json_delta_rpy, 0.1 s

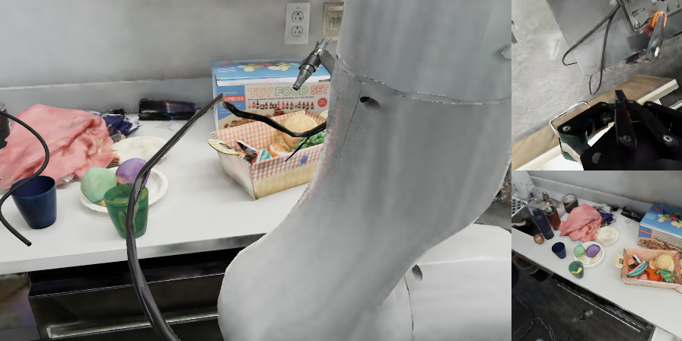R 239 -270 194, -11 16 -98, 41 91 10, 0. Camera -262 130 727, 86 -10 -49, -12 -99 0

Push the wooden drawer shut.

{"arm": {"position": {"x": 1.3, "y": -0.3, "z": -7.7}, "rotation": {"roll": 0.1, "pitch": -0.1, "yaw": -0.1}}}
